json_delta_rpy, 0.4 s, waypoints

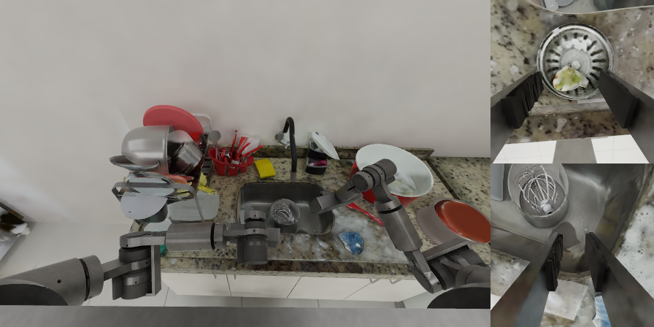R 515 -309 71, 25 8 -97, 32 -95 0, 22. L 380 -25 44, 15 -1 -99, -11 -99 0, 54. Base. Camera 62 1 846, 68 1 -74, 1 -100 0

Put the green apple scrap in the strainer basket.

{"left": {"position": {"x": 13.9, "y": 151.2, "z": 1.5}, "rotation": {"roll": -4.7, "pitch": -5.8, "yaw": 3.0}}, "base": {"forward": 0.0, "left": 0.0, "turn_left": -0.1}}
